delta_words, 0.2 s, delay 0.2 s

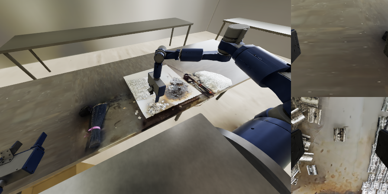R 67 531 449, -1 100 0, -40 0 92, 75. L -529 459 124, -40 36 85, 91 1 42, 86. Base. Head -25 50. Camera 594, 0 76 64, 100 0 0

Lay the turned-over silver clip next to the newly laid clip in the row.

R left 1 down 6 near 1 tipaway 0 close 19 L right 0 tipaway 0 B500500500
